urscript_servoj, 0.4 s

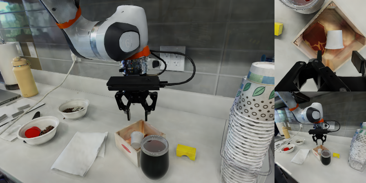R joints -21 2 15 -143 -2 145 -30, 466 -51 126, 0 -2 -100, -42 91 -2, 53. Camera 68 -319 441, 76 51 -41, 54 -84 -4
servoj([-0.3738, 0.0294, 0.2679, -2.5001, -0.0390, 2.5386, -0.5301])
rq_move(93)

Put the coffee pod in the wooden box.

servoj([-0.3796, -0.0194, 0.2720, -2.5192, 0.0102, 2.5006, -0.5990])
rq_move(92)
